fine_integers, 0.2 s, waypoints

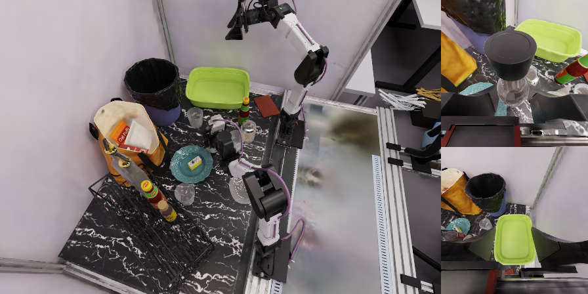R 378 -472 404, 95 18 -26, 18 -98 -1, 86. L 351 -91 142, 64 -74 -20, -76 -66 1, 60. Camera 142 451 972, 15 -49 -86, -96 -28 0
37804,-47190,40370,-24001,-2091,-18281,8640,35106,-9128,14243,19052,-8639,15539,6046

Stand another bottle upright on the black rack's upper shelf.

37805,-47163,40371,-23999,-2099,-18275,8640,35039,-8984,15850,19144,-8615,15589,2018
